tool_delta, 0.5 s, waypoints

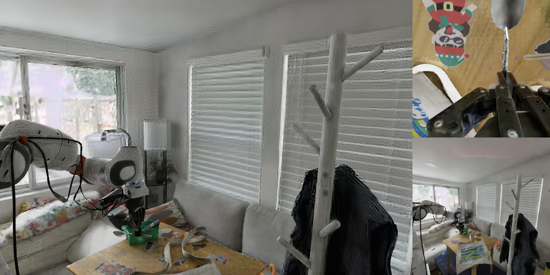R -258 513 1004, 8 100 1, 20 -3 98, 7. Camera 631, 0 13 99, 100 -2 0

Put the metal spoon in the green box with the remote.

R511659497497489451493
